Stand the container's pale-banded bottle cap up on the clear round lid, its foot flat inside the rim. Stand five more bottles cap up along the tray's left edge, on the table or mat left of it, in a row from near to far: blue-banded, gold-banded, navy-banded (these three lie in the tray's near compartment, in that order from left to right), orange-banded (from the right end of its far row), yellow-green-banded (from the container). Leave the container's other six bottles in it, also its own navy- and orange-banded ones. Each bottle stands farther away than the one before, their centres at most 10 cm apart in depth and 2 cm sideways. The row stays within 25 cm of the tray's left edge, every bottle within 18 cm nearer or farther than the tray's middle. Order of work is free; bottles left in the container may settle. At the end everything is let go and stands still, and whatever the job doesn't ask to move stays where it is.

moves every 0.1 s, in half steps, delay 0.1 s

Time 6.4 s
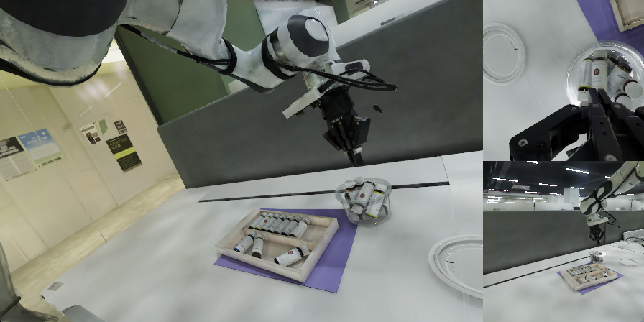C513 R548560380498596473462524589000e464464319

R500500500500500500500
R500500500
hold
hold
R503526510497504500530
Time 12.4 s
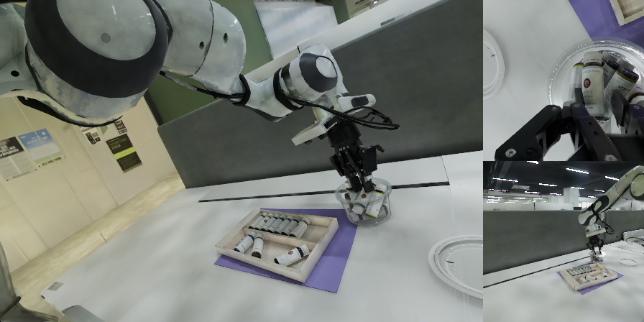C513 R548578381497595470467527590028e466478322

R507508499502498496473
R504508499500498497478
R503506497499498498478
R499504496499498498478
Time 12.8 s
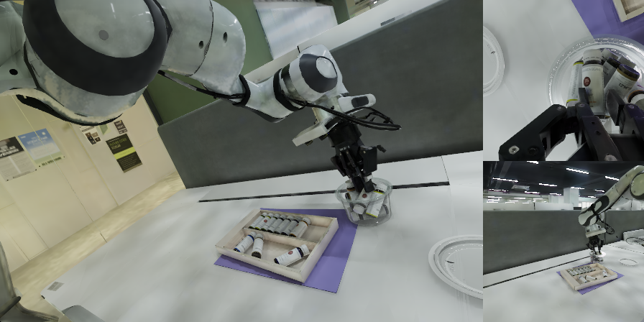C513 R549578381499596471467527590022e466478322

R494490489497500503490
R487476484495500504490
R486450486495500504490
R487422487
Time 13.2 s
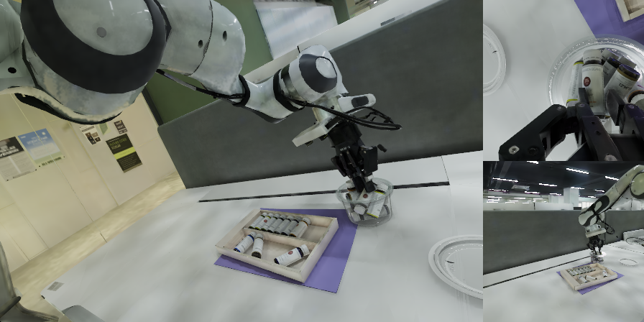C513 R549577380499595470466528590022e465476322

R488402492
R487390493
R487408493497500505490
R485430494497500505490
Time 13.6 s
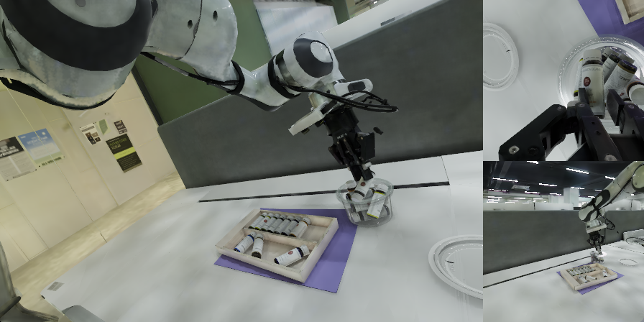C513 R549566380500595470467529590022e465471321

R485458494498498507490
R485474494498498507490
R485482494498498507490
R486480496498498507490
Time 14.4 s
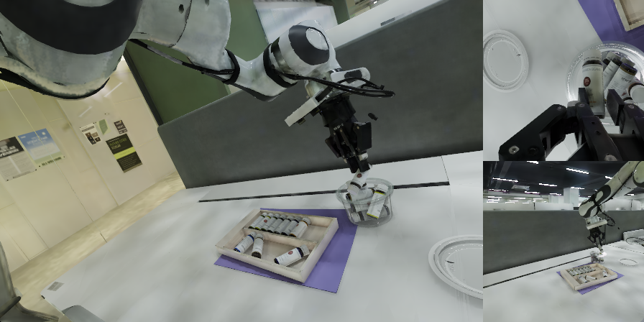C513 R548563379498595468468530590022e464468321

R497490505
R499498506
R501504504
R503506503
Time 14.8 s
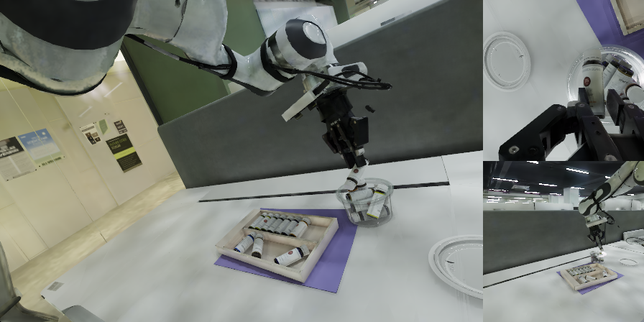C513 R547560379497595468466529589022e464467321

R503506503
R503506503
R503506503
R501506504
R501506504
R501504502
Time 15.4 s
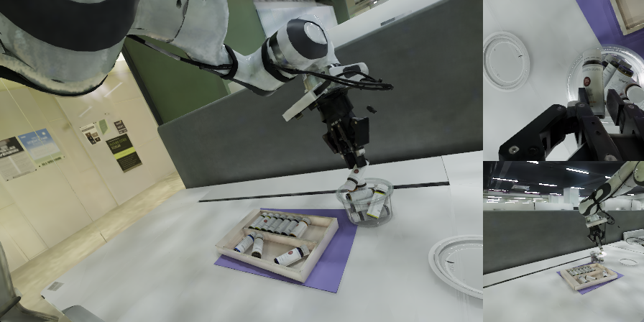C513 R547561379497595468466529589022e464467320

hold
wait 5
R499490496500502500490
R497480493501506502490
R490490472508520509490
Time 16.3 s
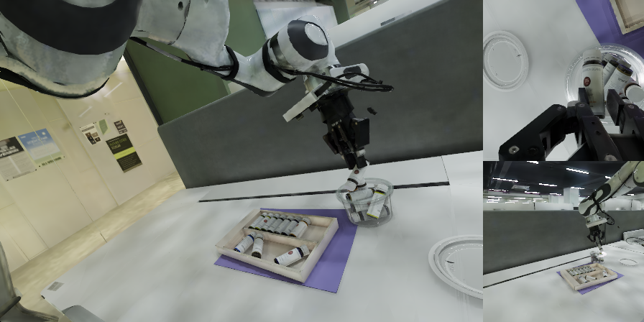C513 R547561379496595469466528590022e465468320

R484504451511536517490
R473530419518560529490
R461552392523580538490
R452572374527592543490
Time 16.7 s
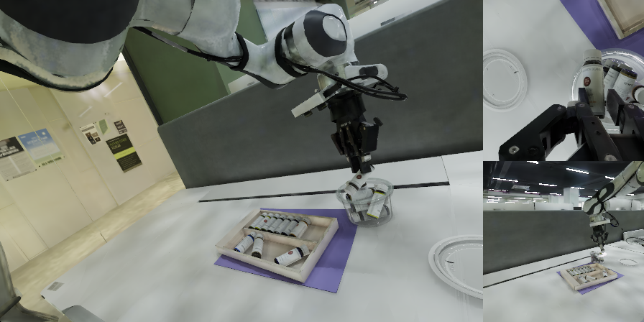C513 R546565371478596480484517597022e469466313

R447580371528598544490
R448590388526590538490
R448594408519580533490
R456580443512558521490
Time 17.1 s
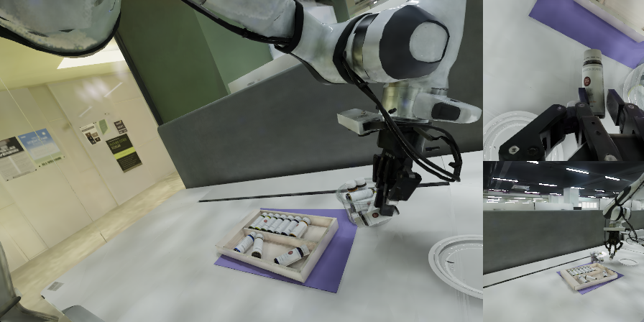C513 R543578354456589507522503598022e477464301

R466564474504540512490
R476546499500524503490
R482534512497514500490
R487526513494510499490
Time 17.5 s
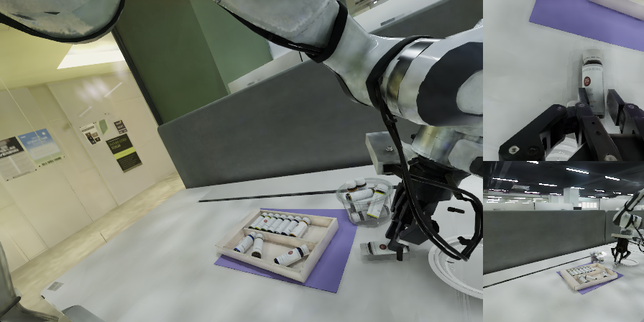C513 R540588348451585521539499592022e480465294

R491522508494508499490
R494518502493508498490
R497514500493508498490
R496514501493508498517
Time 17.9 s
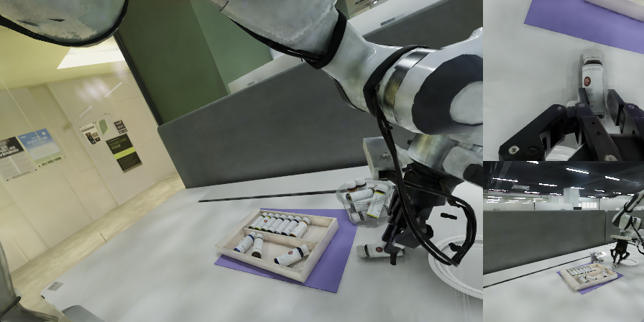C513 R539590349451584521539499592022e480466294

R493512501494508499517
R492510499494508499517
R490510500494508499510
R482496497494506502500
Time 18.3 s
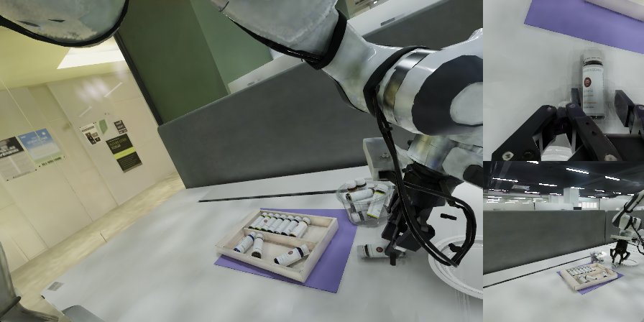C513 R539590349451584522539499592039e480466294

R474484493491506505500
R470464491491506505500
R467442488491506505500
R468444490485506491500
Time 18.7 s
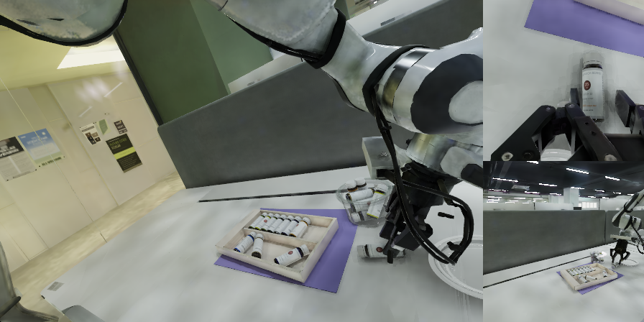C513 R538588349450584521539500592039e479463295

R470454488481504480500
R467468488471504451500
R465478485460502429500
R455480480453500410500
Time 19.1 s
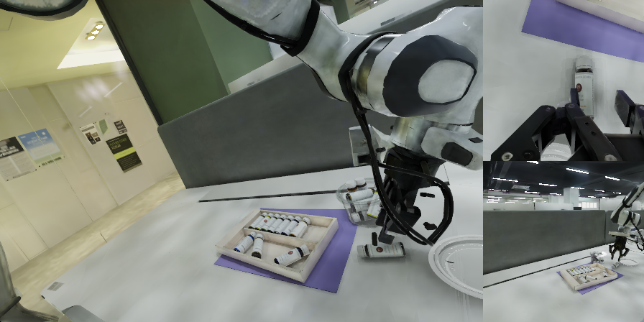C513 R539584351462591518540499592039e474455297

R447472479448500398500
R445472477450500394500
R447478476460500406500
R458480480474500426500
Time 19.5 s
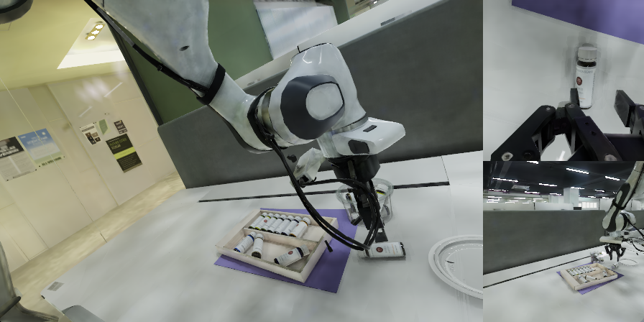C513 R536583351516598488539505592039e452442315

R473488483481500435500
R493496485485500440500
R507502487491500454500
R512508493494498467500
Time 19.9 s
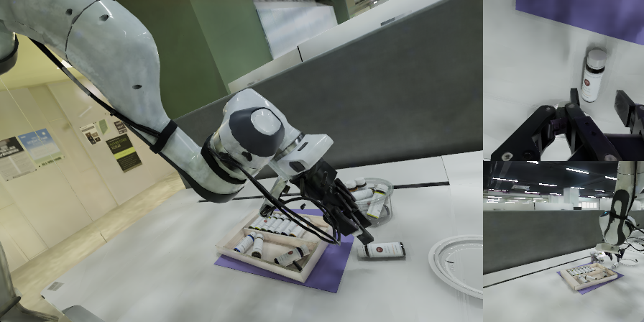C513 R533582351541589479539503592039e434444328

R512508493498498478500
R514502491500498487500
R509496492504500492500
R506492498503500495500
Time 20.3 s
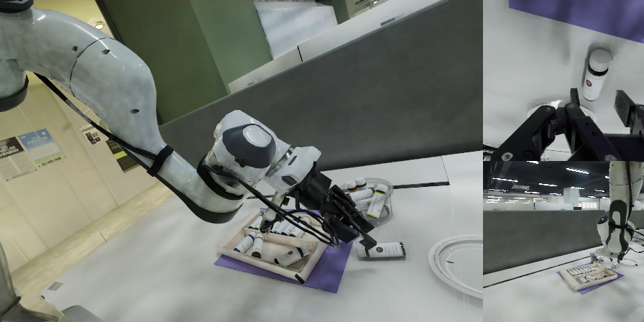C513 R534584350550583476539503592039e426450335

R501492502
R498494504
R497496503
R494496499
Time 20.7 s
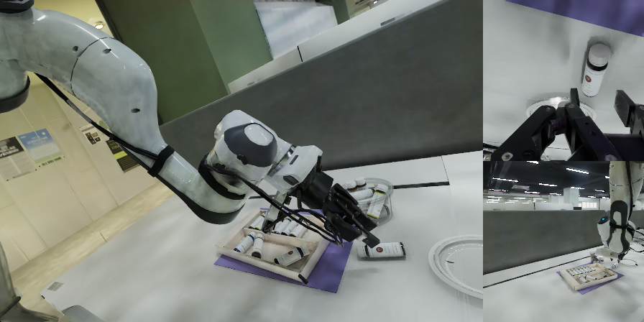C513 R535583350551583477539501592039e427450335

R493498498
R493498495
R493500495
R496500495
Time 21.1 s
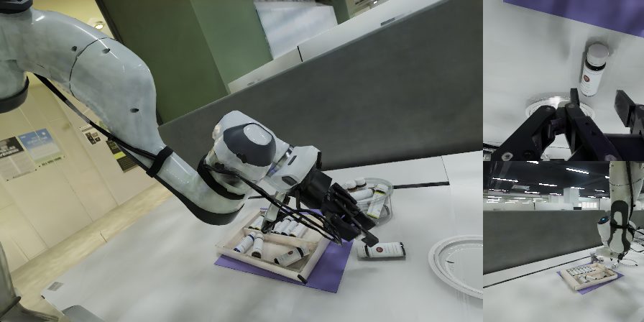C513 R535583350552583478539500592039e426450335

hold
hold
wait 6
R502504509502498499500
R504512515
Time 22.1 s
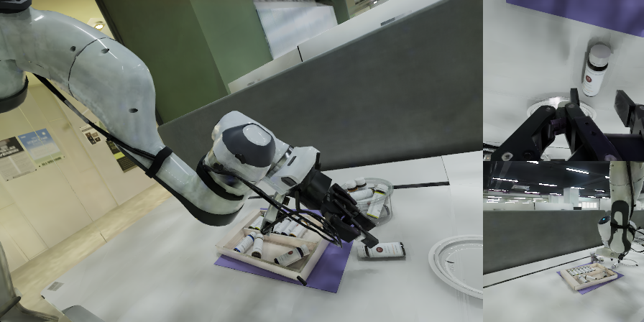C513 R535583350552583478539500592039e426450335

R510524512500496497500
R514538511
R515554509
R515566509
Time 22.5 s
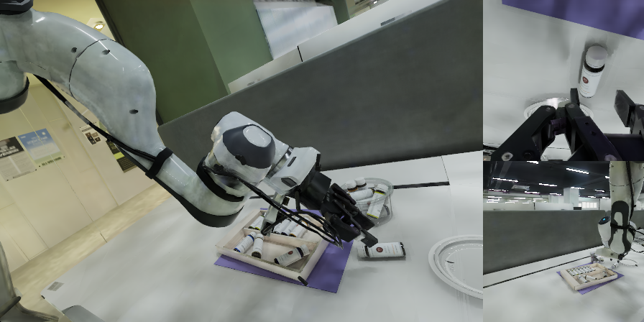C513 R534584351552583479538499593039e426452336

R518566509
R518560509
R518546509
R518534509
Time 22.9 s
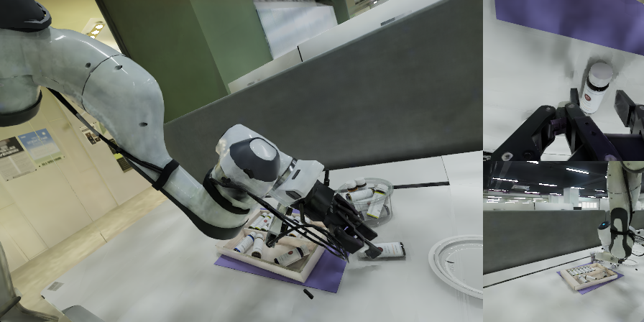C513 R535590350553582479537500593039e427456338

R513524507500502497461
R512518506500502497461
R511516504500502497464
R511514501499502498473
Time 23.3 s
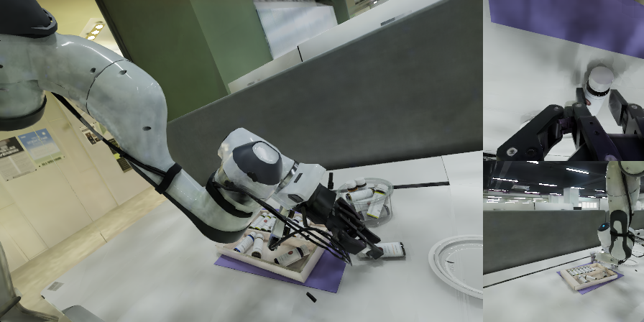C513 R535591350553582479537500593022e427457338

R511502491496502498478
R512490480493502498478
R512458477492502499478
R508430475492502499490
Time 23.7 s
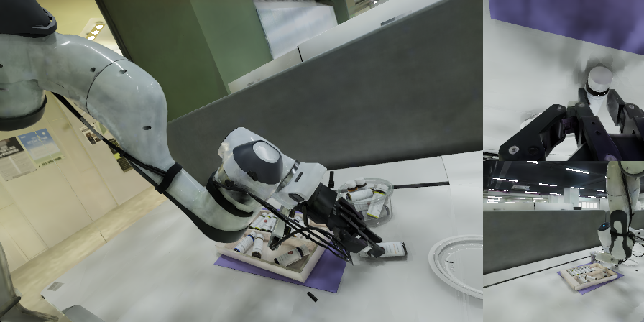C513 R536590350554582478538500593022e427457338

R502430480487496503490
R497440484482488509490
R499464480468472518490
R508480475456458525490
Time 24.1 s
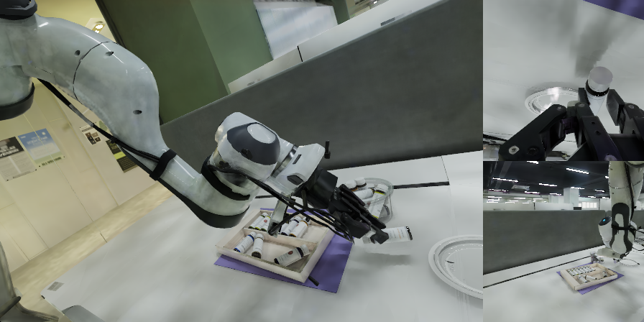C513 R538581348554580476535504594022e426452336

R520490471442442534490
R529496472435430540490
R539498478430422544490
R544498485427420544490
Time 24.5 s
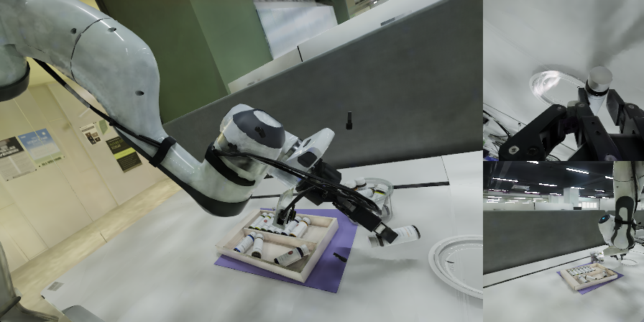C513 R540580343551580468504534594022e431448332

R545500489426418545490
R543502493426416545490
R542504492424416543490
R542504489424414543490
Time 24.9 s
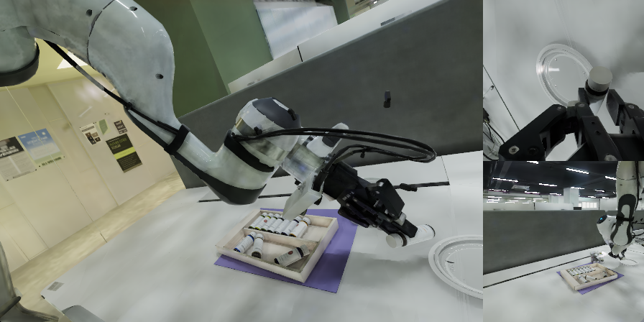C513 R546579339549577459453563562022e440447328

R543504483422416543490
R545506479420416541490
R548510477420416541490
R548514474420416541490
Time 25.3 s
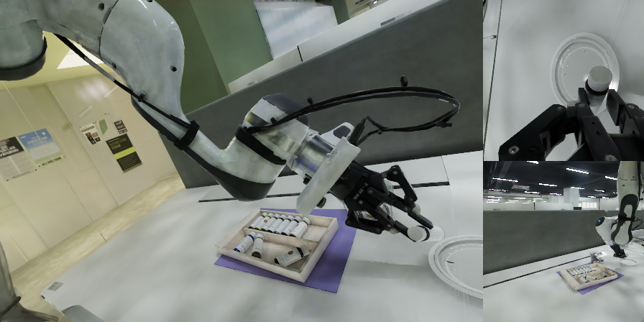C513 R551577336553571454423564509022e445448326

R548518474418416541490
R548520474418416541490
R548522477419416540490
R548522477421418539490
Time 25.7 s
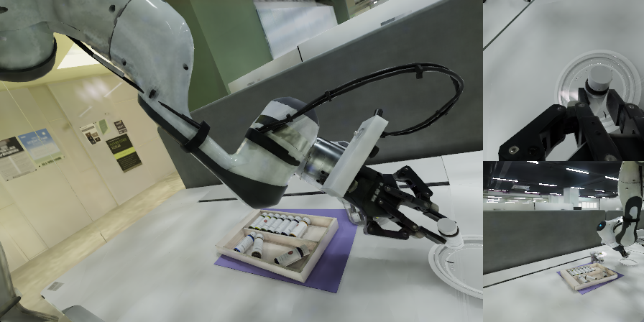C513 R557577331561563452422539452022e448450325

R543522480430428534490
R540524486440438531490
R532524495456456522490
R526522500471470516490
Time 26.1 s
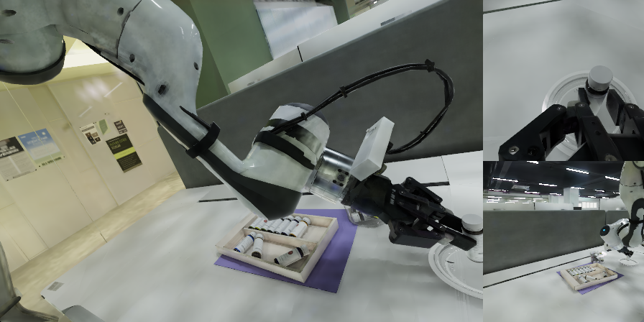C513 R560578328567558454437511423022e449451325

R521520504484482508490
R518518506491488505490
R516518507495492504490
R515516506495496504490
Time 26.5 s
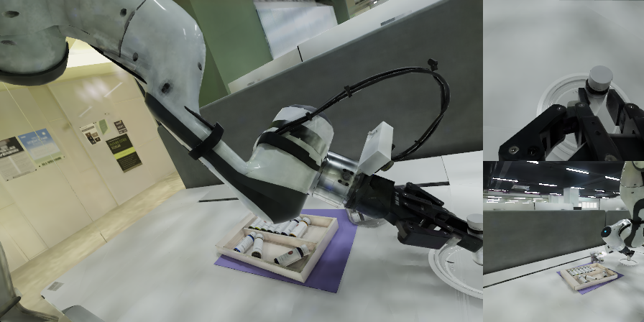C513 R561579327568558455444502417022e450452325

R515516503
R515516503
R513516503
R508516504
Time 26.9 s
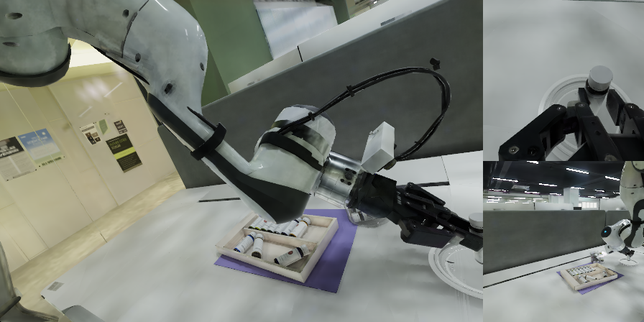C513 R563579327569557455446500416022e451453325

R503512503
R498506504
R497502503
R496498501
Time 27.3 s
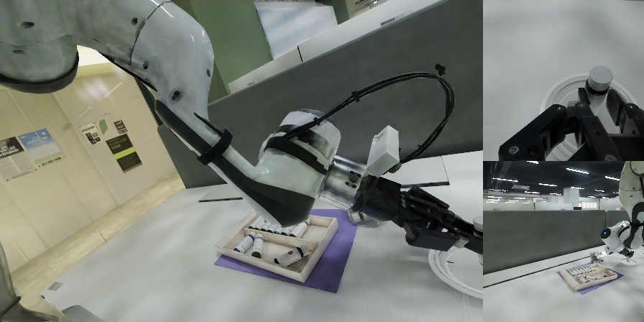C513 R564581328568557455446499416022e452455326

R496496498
R497496497
R497496497
R496496498
R497496500
R497496500
R497496500
R498498501
R498502504502500499490
R498510504
R498518501
R500524500
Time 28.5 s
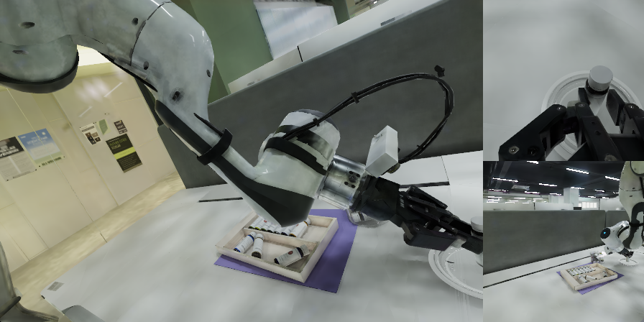C513 R563582329568558455446499416022e452455326

R502528499
R503526497
R504522499
R506516501502500496517
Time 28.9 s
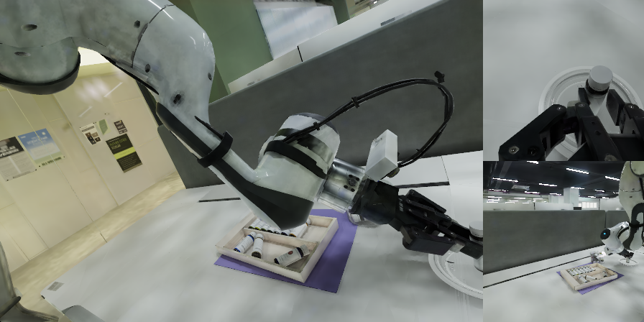C513 R562583328568558455446499416022e452456326

R506514501502500496517
R506514501502500496517
R504512499500500497510
R503498495
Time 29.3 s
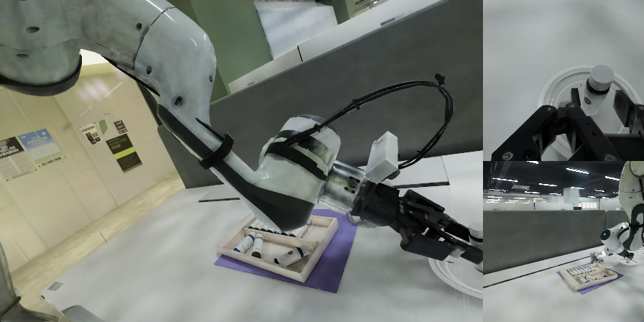C513 R562584328568558455445499416038e452456326

R501484492497500497500
R500446490
R500410487496500498500
R494390499495498504500
